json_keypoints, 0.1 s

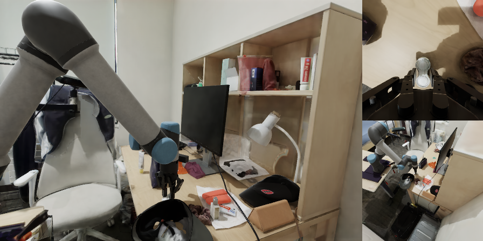R 563 110 44, -1 0 -100, 40 -92 -1, 27. Camera 223 -483 451, 55 83 -14, 84 -55 3
{"arm": {"points": [564.3, 109.0, 164.4, 553.9, 131.2, 44.6, 572.8, 87.9, 44.2]}}

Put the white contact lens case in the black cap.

{"arm": {"points": [565.9, 109.0, 190.1, 561.5, 118.4, 70.1, 569.6, 99.9, 70.1]}}
